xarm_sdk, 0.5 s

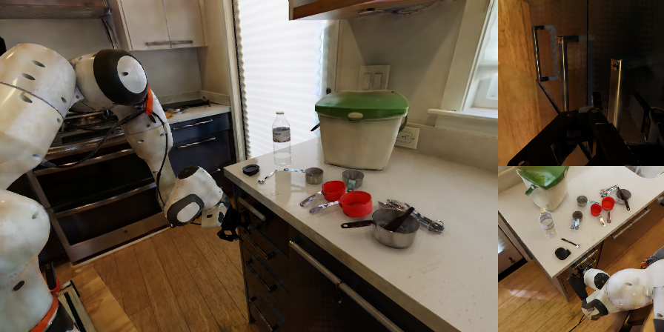R 566 71 -215, 42 -16 -89, 86 -24 45, 34. Camera 85 -458 386, 65 64 -41, 67 -73 -8
arm.set_servo_cartesian([565.9, 71.4, -214.7, 153.5, 2.2, 73.4])
arm.set_gripper_position(330)

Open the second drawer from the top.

arm.set_servo_cartesian([576.0, 71.1, -228.4, 153.0, 2.2, 74.1])
arm.set_gripper_position(327)
